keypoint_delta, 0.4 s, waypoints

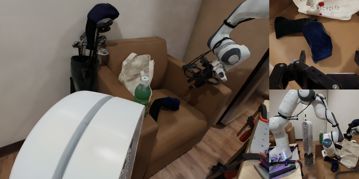R 396 468 731, -62 78 10, 25 7 97, 87. Camera 483, 6 59 80, 100 -9 0

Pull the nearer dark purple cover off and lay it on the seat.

done
